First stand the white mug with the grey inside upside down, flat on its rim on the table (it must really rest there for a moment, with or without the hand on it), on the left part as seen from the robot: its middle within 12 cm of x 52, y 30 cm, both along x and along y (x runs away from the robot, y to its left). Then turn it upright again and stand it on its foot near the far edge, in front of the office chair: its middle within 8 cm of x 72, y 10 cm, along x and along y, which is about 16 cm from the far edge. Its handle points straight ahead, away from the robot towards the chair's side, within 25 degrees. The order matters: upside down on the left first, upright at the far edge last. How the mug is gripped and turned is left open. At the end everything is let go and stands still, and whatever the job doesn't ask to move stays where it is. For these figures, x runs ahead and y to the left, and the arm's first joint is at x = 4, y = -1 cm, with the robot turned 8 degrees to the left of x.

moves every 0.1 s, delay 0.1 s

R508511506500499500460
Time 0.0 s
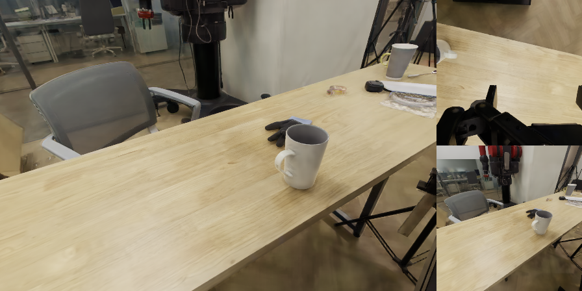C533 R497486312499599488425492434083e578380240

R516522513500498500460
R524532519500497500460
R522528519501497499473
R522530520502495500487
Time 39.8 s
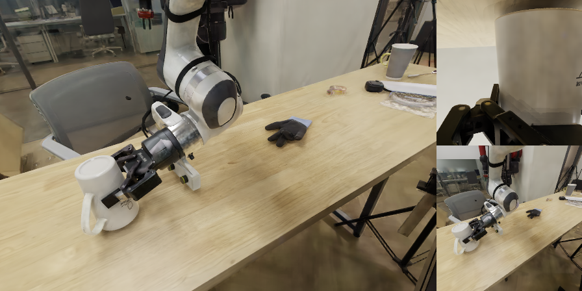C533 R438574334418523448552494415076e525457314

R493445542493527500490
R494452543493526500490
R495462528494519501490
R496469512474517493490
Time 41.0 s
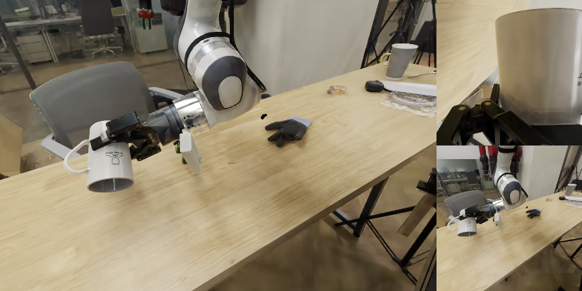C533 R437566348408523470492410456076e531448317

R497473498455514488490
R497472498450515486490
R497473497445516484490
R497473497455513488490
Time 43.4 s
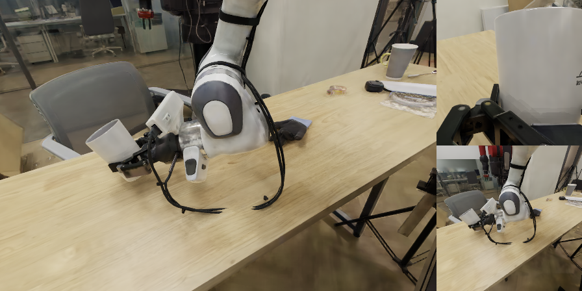C533 R438579362404524513513501599076e536455320

R496500508502504504490
R495497507502503504490
R495499506502503503490
R498501505502503503490
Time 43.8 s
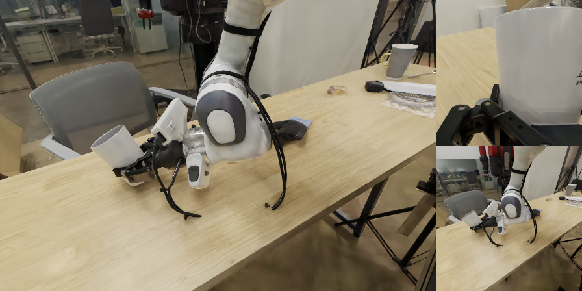C533 R438581363403522513514501599076e537458321

R501503504502503502490
R504505503502503502490
R506507502502503501490
R508509502502502501490
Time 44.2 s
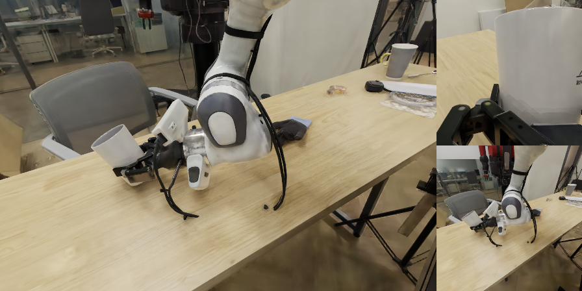C533 R439581363403520514514502599076e537459321

R507509502
R507509502
R507509502502502498490
R506509502502502498490
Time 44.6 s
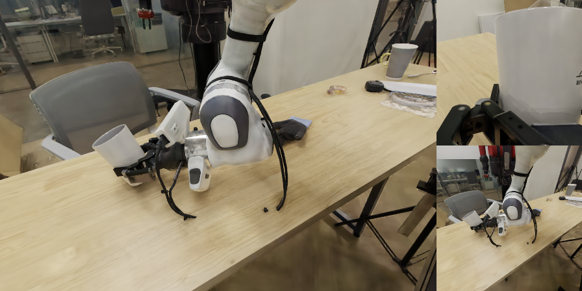C533 R439581363403518514515502599076e537460321

R506509502502502498490
R506509502502502498490
R506509502502502498490
R506509502502502498490
R506509502502502498490
R506509502502502498490
R506509502501502498490
R506509502501502498490
R506509502501502498490
R506509502501502498490
R507510500501502497490
R509511498501502497490
R510511498501502496490
R512511498501502495490
R514511498501502495490
R516512497501502494490
R518512497501502493490
R520513497500502492490
R522514497500502491490
R524514496500502490490
R526515496500502489490
R527516496500502489490
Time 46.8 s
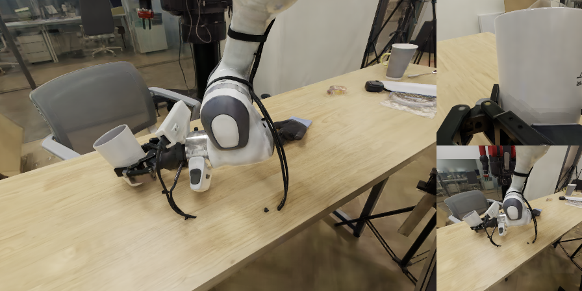C533 R440581363403519514515501599076e538459321

R527516495500502488490
R526516495500502489490
R522513495500501490490
R517510495500501492490
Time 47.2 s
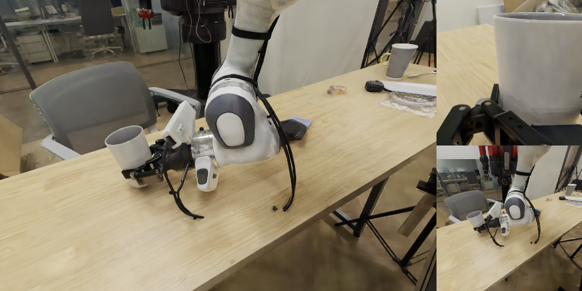C533 R444584363404524515516501599076e538458322

R511506494500501493490
R509505494500501494490
R509505494500501494490
R509505495499501494490
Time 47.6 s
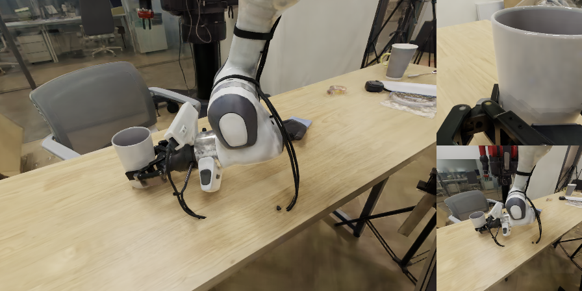C533 R445584363404524515515500599075e539458322

R509505495499501494490
R509505495499501494490
R509505495499501494490
R509505495499501494490
R509505495499501494490
R509505495499501494490
R509505495499501494490
R505502497499501494514
R500500500499501494508
R501499499499501494509
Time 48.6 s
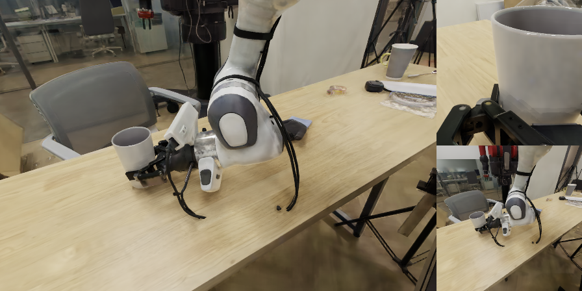C533 R445585363404525515515500599076e539458322

R502498499499501494507
R500490499499501497500
R501487498
R505485497
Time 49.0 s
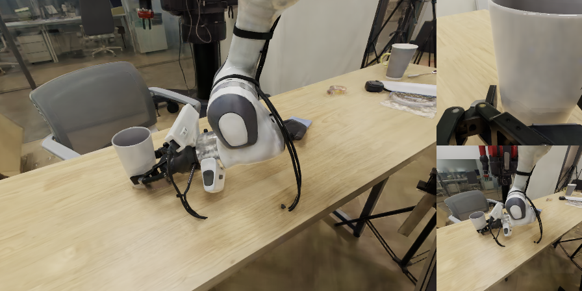C533 R447587363406529515516500599083e538458322

R508483497
R512481496499501498500
R515478494
R520472492
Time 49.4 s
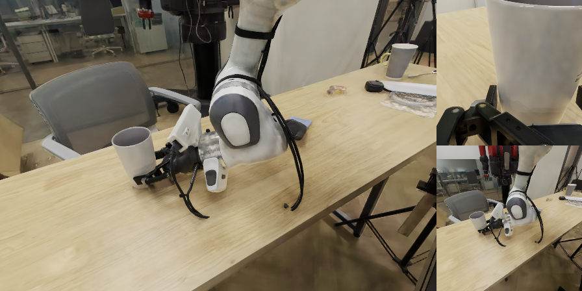C533 R449588364406530515516500599083e539457322

R524468491499500498500
R529461490
R533455488
R535446486
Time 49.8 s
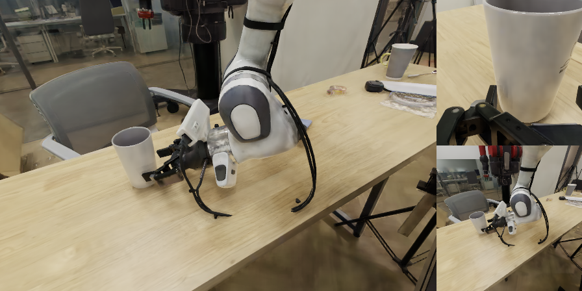C533 R456585364407533516517500599083e542451322

R537439484
R528447485
R518458485
R508469485
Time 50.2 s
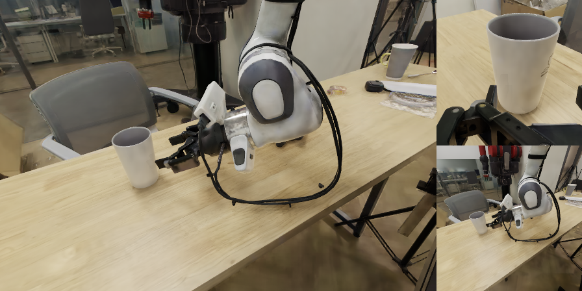C533 R465575364407534516518500598083e546442322

R502477485
R500481486
R501484489
R501488491
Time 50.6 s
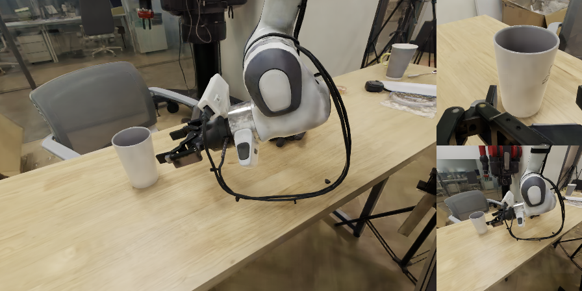C533 R465571361407532516517500599083e547437321

R502493494
R501497497
hold
R499503501
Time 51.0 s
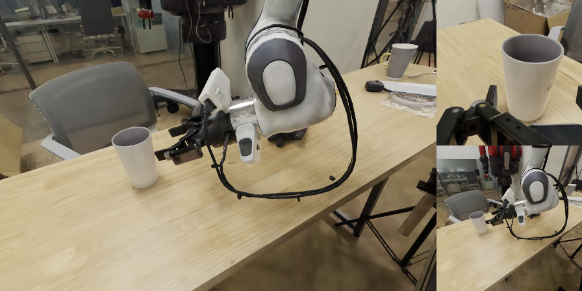C533 R465569359406532515516500599083e547434320

R499504502
R499504502
R499504502
R499504502
R499503502
R499503502
R499503502
R499503502
R498503502
R498503502
R498502503
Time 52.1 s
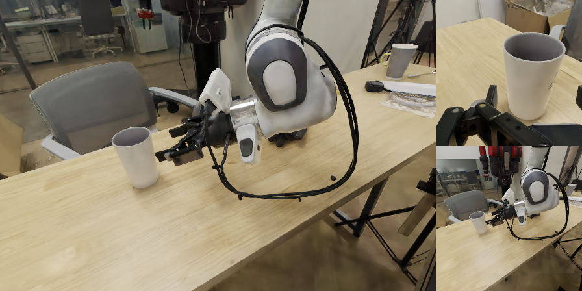C533 R465569359407532515516500599083e547434320

R498501503
R499501502
hold
hold
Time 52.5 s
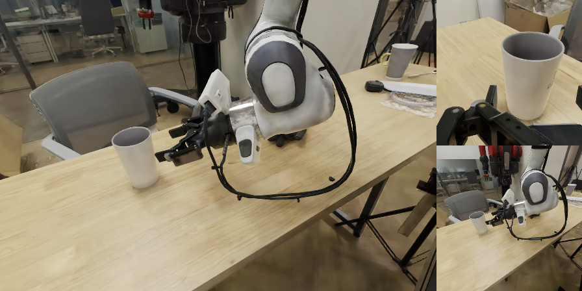C533 R465570360407532515516500599083e547435320

hold
hold
hold
hold
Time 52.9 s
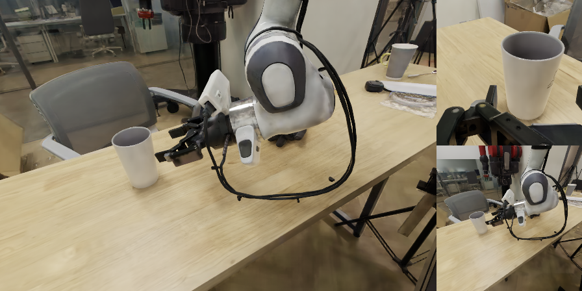C533 R465570360407532515516500599083e547435321

done
